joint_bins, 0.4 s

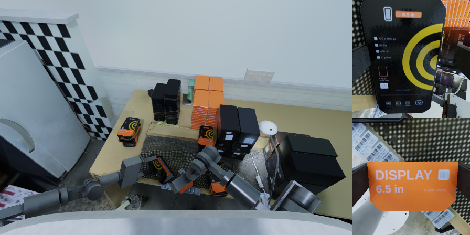R joints 131 -94 -140 -66 25 83 12, 414 -35 37, 20 14 -97, 57 -82 0, 87. L joints -99 -66 155 -81 -58 -3 -55, 506 137 63, 52 -75 -41, 26 -32 91, 94. Torso joints 371. Base. Camera 61 1 911, 69 0 -73, 0 -100 0

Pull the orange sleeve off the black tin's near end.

128 128 128 128 128 128 128 229 162 96 50 91 201 229 112 198 128 128 128 128
